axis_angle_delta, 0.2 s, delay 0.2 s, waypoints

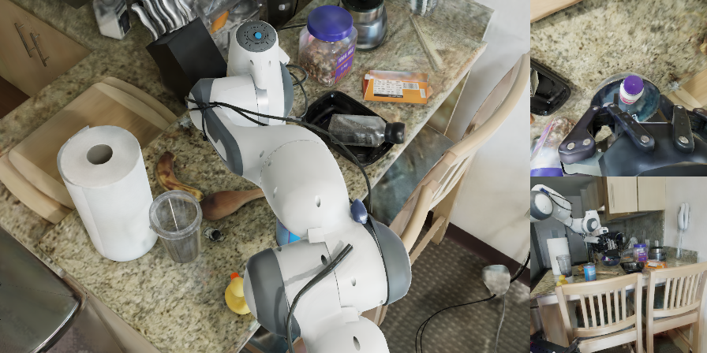R 771 4 135, 34 3 -94, 20 97 10, 65. Camera -87 154 1124, 56 -13 -82, -23 -97 0

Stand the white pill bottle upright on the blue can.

position: 2.6 -0.7 -1.7; rotation: -0.93 -0.30 0.22 0.7; gripper: 6.5
